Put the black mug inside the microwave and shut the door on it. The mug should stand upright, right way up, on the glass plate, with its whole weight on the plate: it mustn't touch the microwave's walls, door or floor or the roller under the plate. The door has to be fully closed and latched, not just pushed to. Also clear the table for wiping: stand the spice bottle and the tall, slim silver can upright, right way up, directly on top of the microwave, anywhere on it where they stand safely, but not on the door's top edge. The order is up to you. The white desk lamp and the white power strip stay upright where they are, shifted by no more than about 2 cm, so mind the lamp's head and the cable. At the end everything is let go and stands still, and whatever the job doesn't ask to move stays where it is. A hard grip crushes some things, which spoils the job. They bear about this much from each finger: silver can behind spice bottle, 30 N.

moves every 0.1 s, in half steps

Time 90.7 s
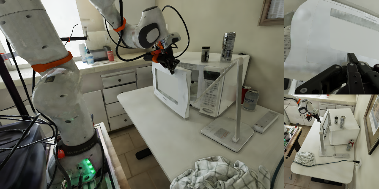C525 R538560446533590527434501575001e436453362

R539508524
R536508522
R534508521
R528508519
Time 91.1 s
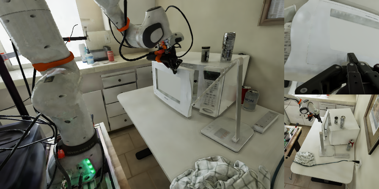C525 R542560447532590528434501575001e440453363

R528508519
R528508519
R531506518
R532508517
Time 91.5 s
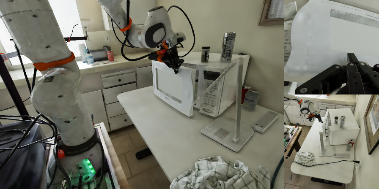C525 R544560448533590528434501575001e442453364

R528508516
R522508514
R516508513
R513506513
